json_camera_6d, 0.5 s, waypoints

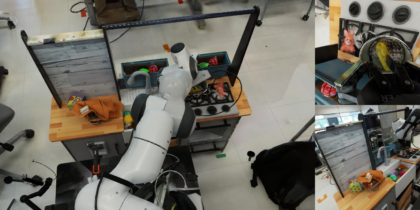R 222 -107 1458, 39 44 81, -86 49 15, 42. Camera 1271, 0 -54 -84
{"arm": {"position": [0.222, -0.107, 1.458], "rotation": [0.327, 0.755, -0.569, -0.860, 0.487, 0.151], "gripper": 0.042}}

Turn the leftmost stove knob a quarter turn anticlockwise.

{"arm": {"position": [0.205, -0.117, 1.424], "rotation": [0.280, 0.775, -0.566, -0.879, 0.445, 0.174], "gripper": 0.042}}
